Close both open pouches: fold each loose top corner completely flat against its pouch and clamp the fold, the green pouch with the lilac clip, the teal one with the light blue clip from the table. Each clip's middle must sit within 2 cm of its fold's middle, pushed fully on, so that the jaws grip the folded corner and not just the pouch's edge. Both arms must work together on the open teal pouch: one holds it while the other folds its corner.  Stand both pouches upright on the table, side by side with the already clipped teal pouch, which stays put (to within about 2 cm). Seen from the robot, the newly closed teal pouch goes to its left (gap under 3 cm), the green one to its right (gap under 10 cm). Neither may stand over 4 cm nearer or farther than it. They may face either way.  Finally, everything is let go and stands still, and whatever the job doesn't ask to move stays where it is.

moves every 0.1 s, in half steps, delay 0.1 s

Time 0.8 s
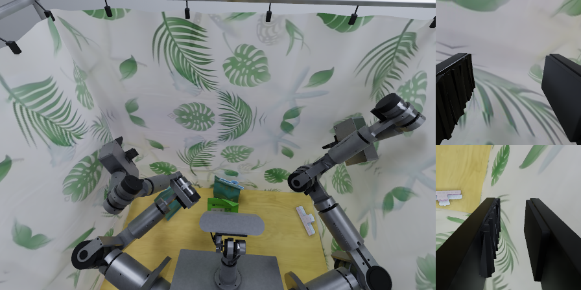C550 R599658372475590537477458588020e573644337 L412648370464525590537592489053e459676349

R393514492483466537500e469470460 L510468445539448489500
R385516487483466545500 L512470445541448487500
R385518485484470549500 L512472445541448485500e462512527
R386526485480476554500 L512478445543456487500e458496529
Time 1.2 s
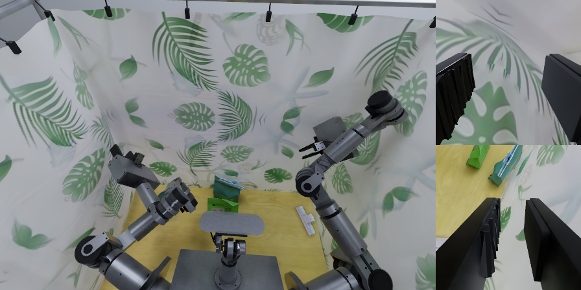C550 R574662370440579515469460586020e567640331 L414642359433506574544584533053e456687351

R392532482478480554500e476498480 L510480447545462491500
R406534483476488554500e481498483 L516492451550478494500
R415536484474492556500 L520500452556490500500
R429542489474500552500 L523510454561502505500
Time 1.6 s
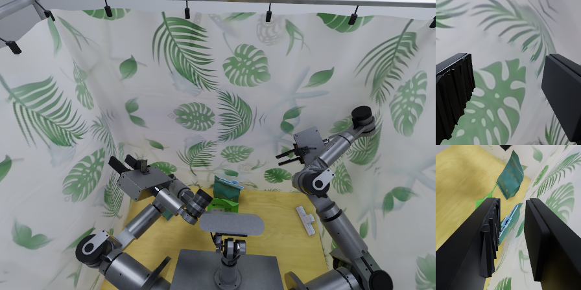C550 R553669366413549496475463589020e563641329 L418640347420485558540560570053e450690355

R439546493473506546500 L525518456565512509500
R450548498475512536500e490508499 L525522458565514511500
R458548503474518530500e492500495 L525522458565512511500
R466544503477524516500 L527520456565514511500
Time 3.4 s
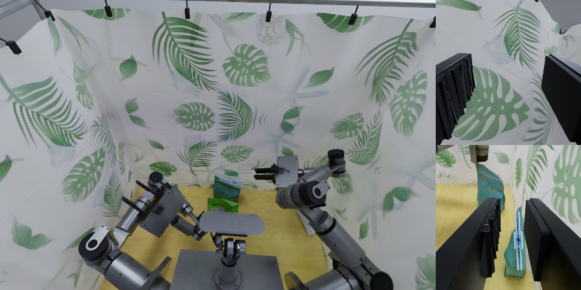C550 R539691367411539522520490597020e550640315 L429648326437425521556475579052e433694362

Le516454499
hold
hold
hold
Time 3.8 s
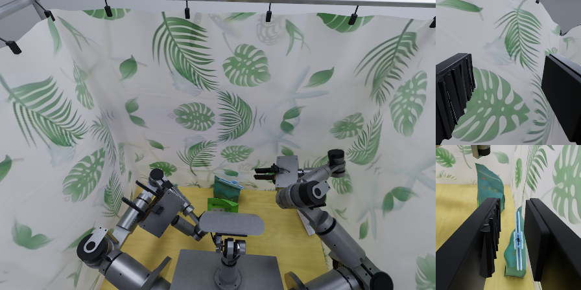C550 R539691367411539522520490597020e550640315 L429648326437425521557474578052e435689363

hold
hold
hold
hold
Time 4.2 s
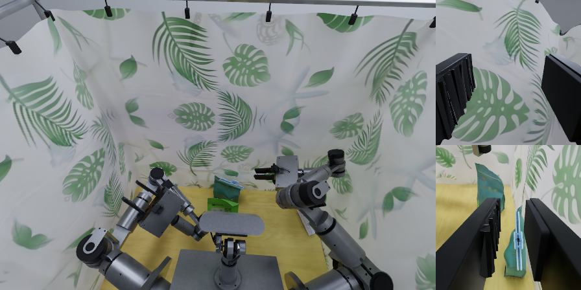C550 R539691367411539522520490597020e550640315 L429648326437425521557474578052e435687363

hold
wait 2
L504502496506504502500
L507504491512510503500
L513506485527518508500e488516503
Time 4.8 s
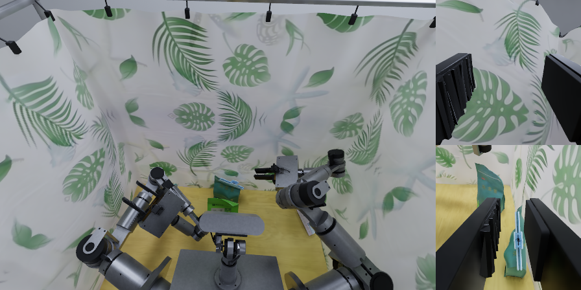C550 R539691367411539522520490597020e550640315 L430649325439423520559472575052e435687363

L516508477537524511500e480518506
L522512472543528513500
L526512468551534514500
L525512466555534516500
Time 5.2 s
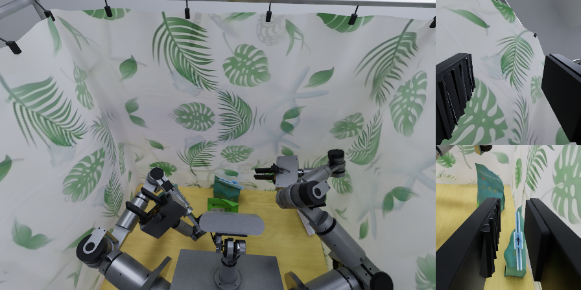C550 R539691367411539522520490597020e550640315 L435651319450414505578457546052e434686363

L527514464555534516500e490476505
L527514464553534514500e492478503
L525514466553534514500
L524518468554532520500
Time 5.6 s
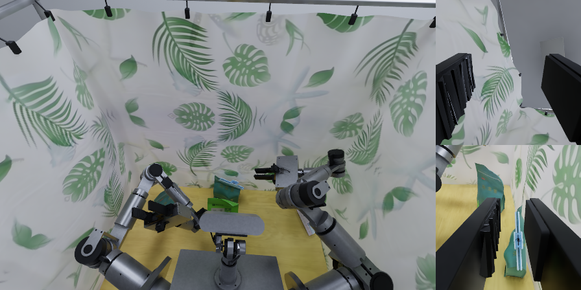C550 R539691367411539522520490597020e550640315 L440654311457412481590456505052e434678364

L524522468552530524500
L522530470550524530500
L522538472551520534500e480470504
L518542477551518538500e476468506
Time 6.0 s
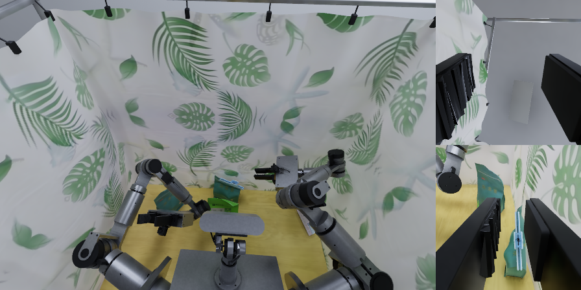C550 R539691367411539522520490597020e550640315 L445660304470416454594482472052e433668363

L516546477551516540500
L518546477549514540500
L518546479549514540500
L516546479549514540500
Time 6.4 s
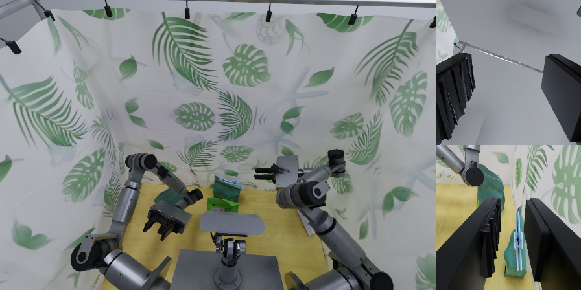C550 R539691367411539522520490597020e550640315 L449671299487432427589524461052e431659362

L516546479549514540500
L515546485549512540500
L513546489551510542500
L510544503549502542500
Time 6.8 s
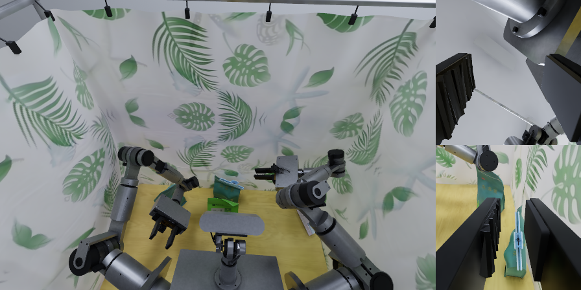C550 R539691367411539522520490597020e550640315 L453681295496462408571564471052e432645356

L509540513549494542500
L506540524551490542500
L504538532549486540500
L504538532549484540500
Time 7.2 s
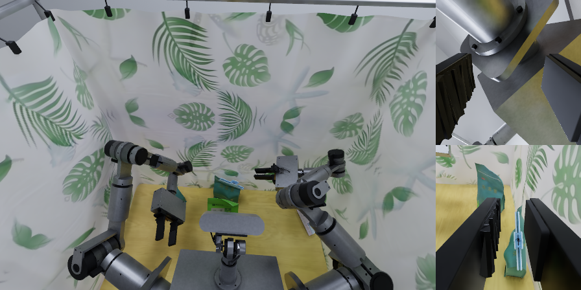C550 R539691367411539522520490597020e550640315 L454690300509499400546588504052e433630345

L502540532551484542500
L501540534551486542500e543446410
L501538534551486542500e559458401
L503538534552486544500
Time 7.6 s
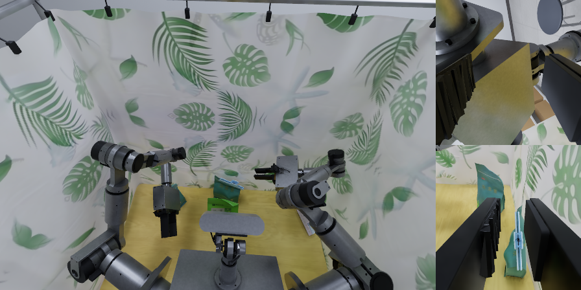C550 R539691367411539522520490597020e550640315 L454700307514540409514590542052e439619329

L503536534549486542500
L493538543547482539500
L486538551549480538500
L473536568545478535500
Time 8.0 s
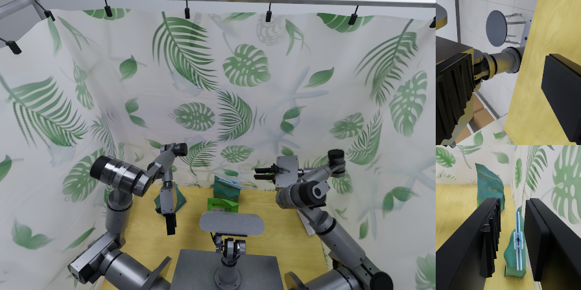C550 R539691367411539522520490597020e550640315 L454708316506573432481568571052e449615311

L462534583542474531500
L451534596542470527500e511504487
L444534603540468523500e504504506
L442532605538466523500
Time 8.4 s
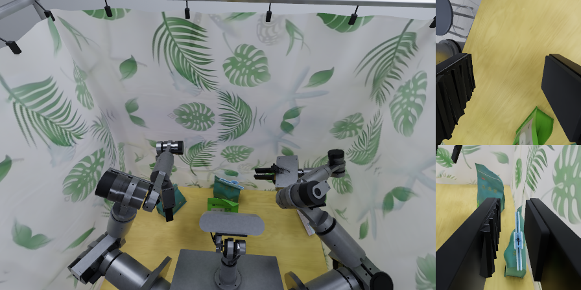C550 R539691367411539522520490597020e550640315 L443716338501592461452535581052e455618305

L440532607540466523500
L447530592536472519500
L456526578529476518500
L468518555519482515500
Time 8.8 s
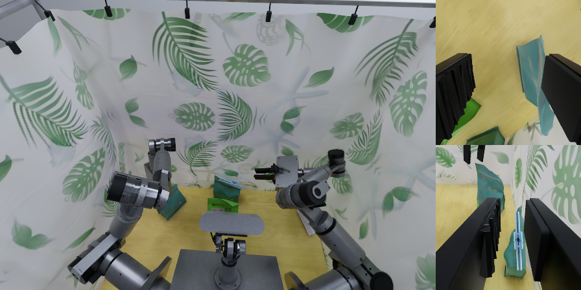C550 R539691367411539522520490597020e550640315 L432723358491599486432504573052e460622307

L479512534513488509500
L489506517506494504500e496498504
L498500504e490492503
hold
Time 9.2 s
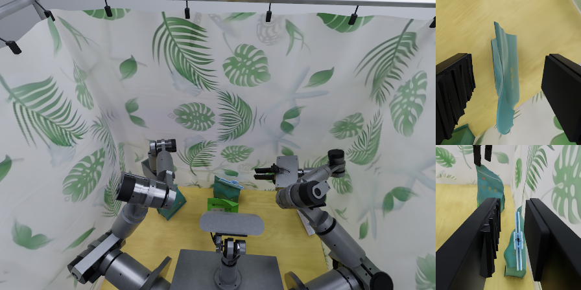C550 R539691367411539522520490597020e550640315 L429724363488599491428497569052e462624309

hold
hold
L500506500
L500510500
L498520498
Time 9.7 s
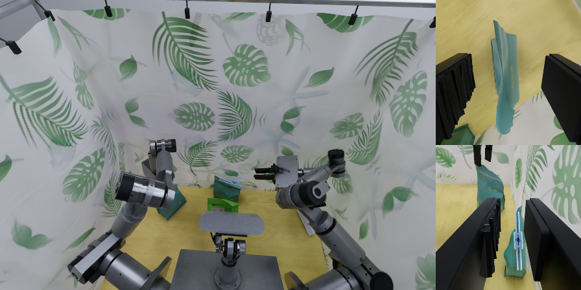C550 R539691367411539522520490597020e550640315 L429725363487599491428497569052e462624309

L498528498
L498534496500502500500
L496540496
L496540496e493502519
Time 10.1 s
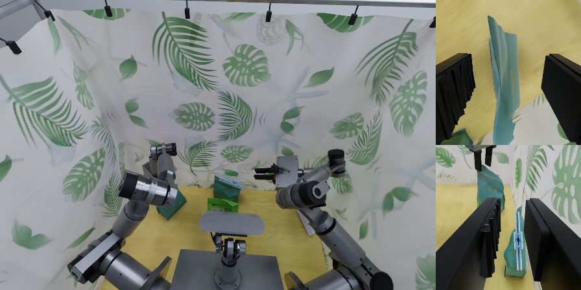C550 R539691367411539522520490597020e550640315 L428732363487599492428496569052e462625311

L496540496e493502519
L498534494
L498530494
L498520496
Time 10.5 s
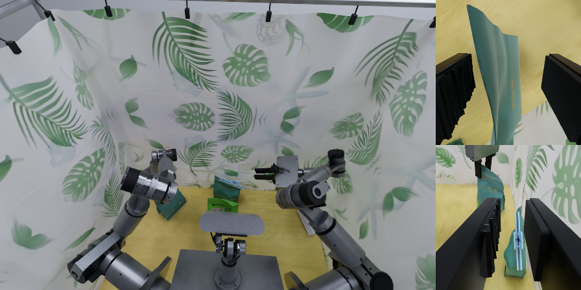C550 R539691367411539522520490597020e550640315 L427740362487599492428496569052e462627314

L498512498
L500506500
hold
hold
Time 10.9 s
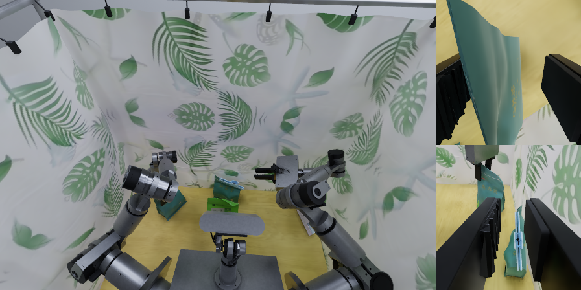C550 R539691367411539522520490597020e550640315 L427741362487599492428497569052e462628316

hold
L500500500500500500460
L500500500500500500460
L500500498500500500473
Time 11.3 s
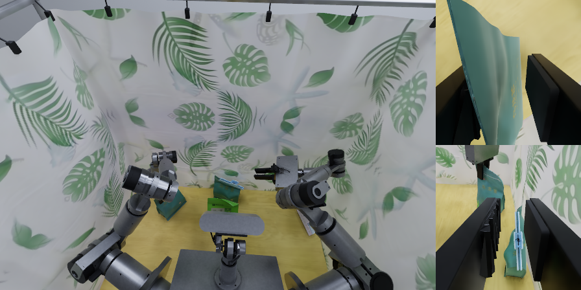C550 R539691367411539522520490597020e550640315 L427741363487599492428496569018e462627315

L500500498500502500482
L500500500500502500487
L500500500500500500487
L500500500500500500487
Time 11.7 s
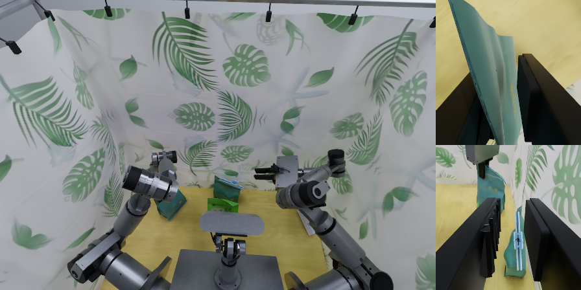C550 R539691367411539522520490597020e549639313 L427741363487599493428496569014e462627315

R498502498
R494504498
R471514494502502494500e491478465
R453522488503502490500e497448438
R424530474503500488500 L508492497498506498490e488488499
R406536473505500486500 L514484495496510496490e486484495
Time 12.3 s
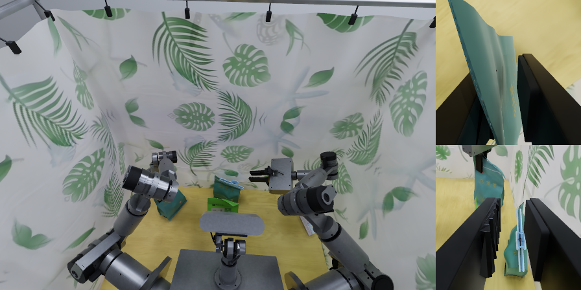C550 R530698366415546526523487597020e549632303 L427741362487599492429496570014e462627315

R391542464505498486500 L531482490490524495490
R387544463505500484500e524444416 L549480486485536493490
R385546463505500482500e523458434 L569486479483550493490
R387546463505498484500 L578492476485560493490
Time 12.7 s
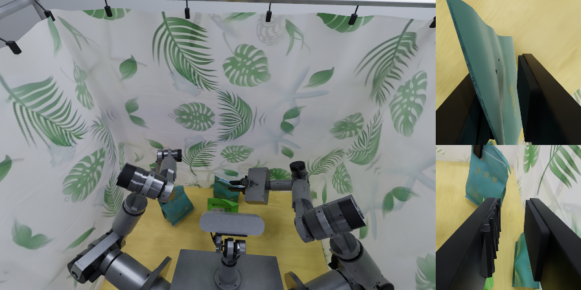C550 R506709359422556529521480596020e551622287 L438738358489598484451509587013e460624313

R389546466499490486500 L574492476487558493490
R394548472493482486500e494508529 L565492481492552495490
R410542483489480491500e496514556 L543496489496536498490
R425538490486478495500 L529498492498522500490
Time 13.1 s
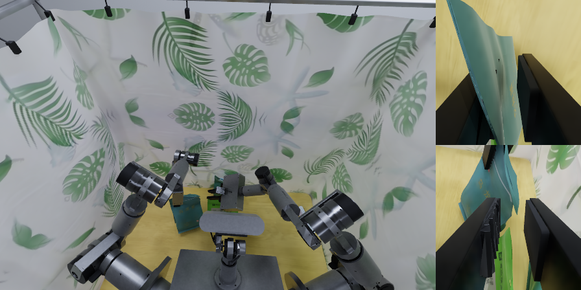C550 R484718354425564518509482598020e551622287 L452736353486597481487518598013e460624310

R452530496490484499500 L514498497500510500490
R470524498496490500500
R490516499e510500529
R496502500e515492519
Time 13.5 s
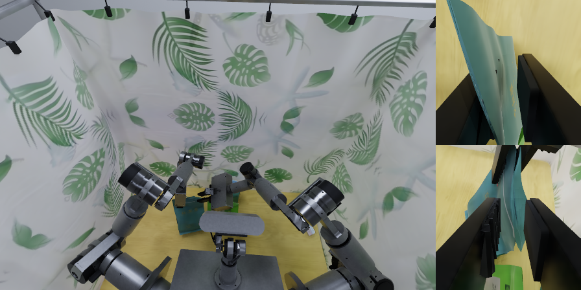C550 R477722354425565509500486599020e549625296 L453736353486597481492518598013e461624309

hold
hold
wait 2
R498502504496496500500
R499504508492492501500
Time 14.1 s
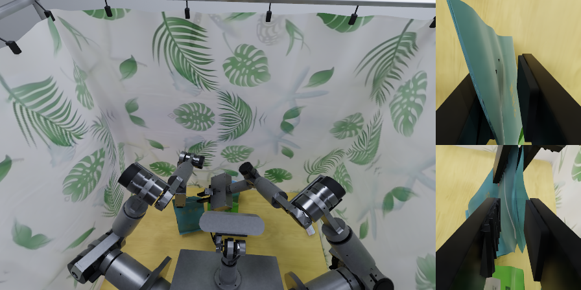C550 R476722354425565507499488599020e552625300 L453736353486597481492518598013e461624309

R495510510490492503500e523508560
R489516513490490503500e527514568
R483516507492492503500
R480520506494496500500
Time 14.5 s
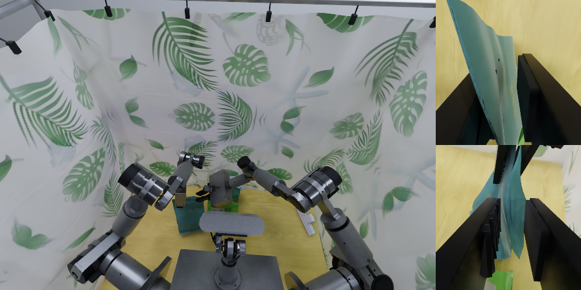C550 R475725357424564499493494600020e554628310 L453736353486597481492518598013e461624309

R480520502
R482518499e508510525
R482516497e514506527
R484510497
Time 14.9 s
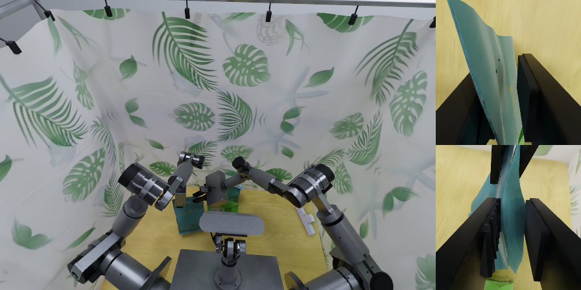C550 R470729357424565496491495599020e554631314 L453736353485597481492518598013e461624309

R490508499
R494506498
Re511500513
Re511498513
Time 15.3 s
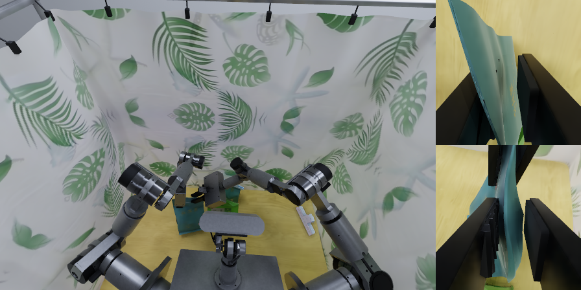C550 R469730356424565497491495599020e554632316 L453736353485597481492518598013e461624309

hold
hold
hold
R500500500500500500481
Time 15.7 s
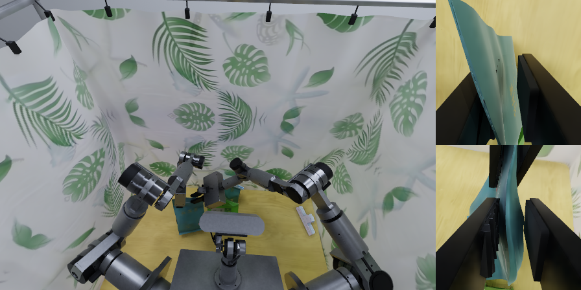C550 R469730356423564496491495599019e555632317 L453736353485597481492518598013e461624309

R500500502500500500481
hold
hold
hold
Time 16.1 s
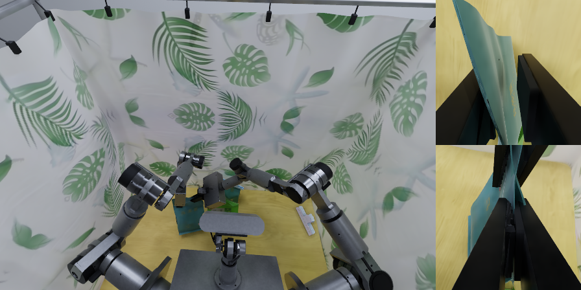C550 R469730356424564496491496599001e555632317 L453736353485597482491517598013e461624309

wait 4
L500500500500500500538
L500500500500500500538
L500500500500500500519
hold
hold
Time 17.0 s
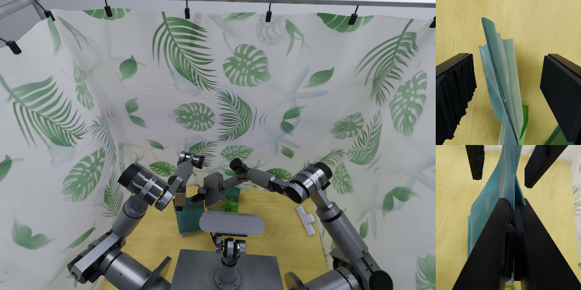C550 R469731356424565496491496600001e556632317 L453736353485597481491517598050e461624308

hold
L500498500
L500494500
L502478504
Re515496515 L507464508
Re519496519 L511444517502498498500
L512428521504496496500
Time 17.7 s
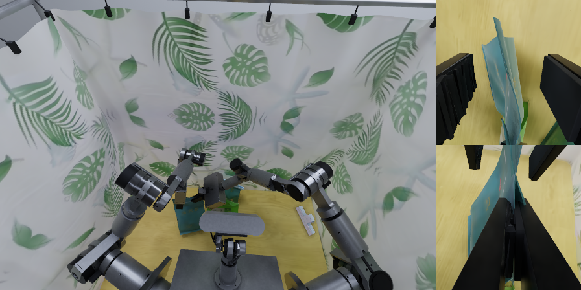C550 R469731356424565496491496599001e557632318 L455729354485597481492518598050e459622307

R497498508502502502500 L512428525505494492500
R495498516504506502500 L512430529507494489500
R493494539510516501500 L510450523505494490500e491490493
R490490557514524501500 L508468519505492492500e498496494
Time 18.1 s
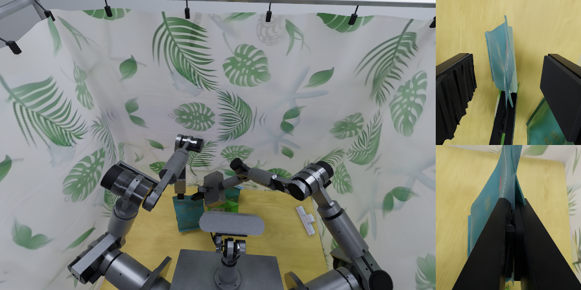C550 R468730361423564504498492600001e557631318 L457714360493599485488514598050e455618306

R499482566520536498500 L503484512504494496500
R507478572524544494500e506474477 L500496502
R516478555523544492500e506474473
R525480540521542490500
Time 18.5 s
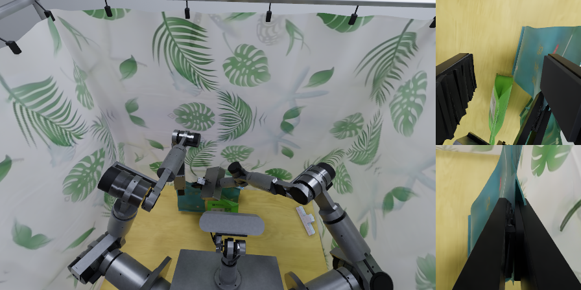C550 R470726377432562538528475593001e555628312 L457713361495599486487513598050e454617305

R520492527515530493500
R511504517512518495500
R509522511506508496500e481514489
R502532506e491518513 Le510506497
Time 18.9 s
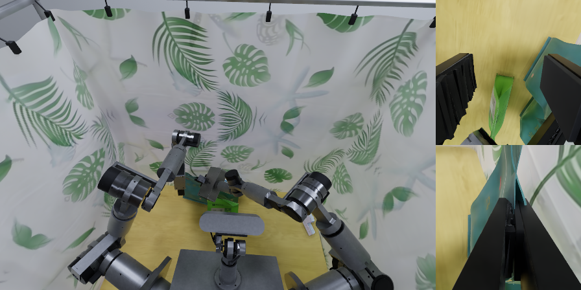C550 R473726381441560554541464584001e549629303 L457713361495599486487513598050e454617305

R502534504 Le510506497
R504532502
R502526498
R502522496
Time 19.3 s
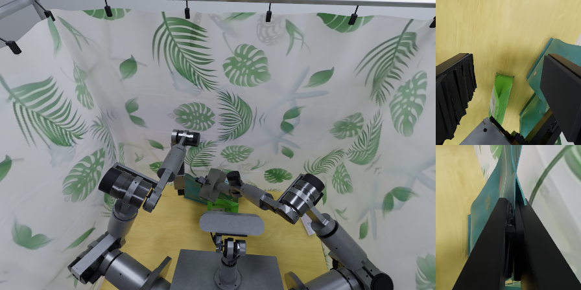C550 R473732383442561554542466584001e546633303 L457712361495599486486513598050e455617305

R502518496e510500523
R504516496e516498527
R504514494
R502512494
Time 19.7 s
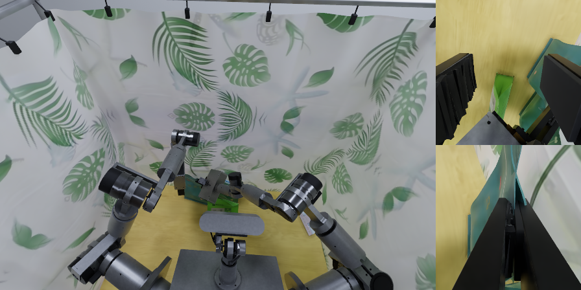C550 R473734383442561554542465584001e546634305 L457712361495599486486513598050e455617305

R502508494
R504508494
R502508494
R502506494e511496513
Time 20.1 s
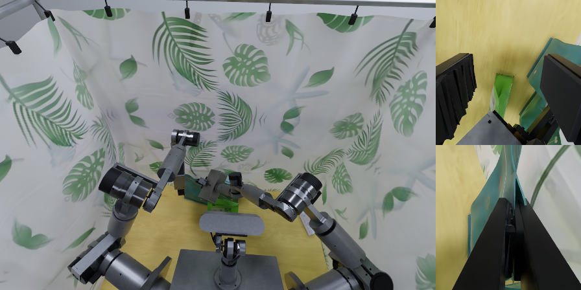C550 R474735383442561554541465584001e546634305 L457712361495599486486513598050e455618305

R502504496e509496511
R502504498
hold
hold
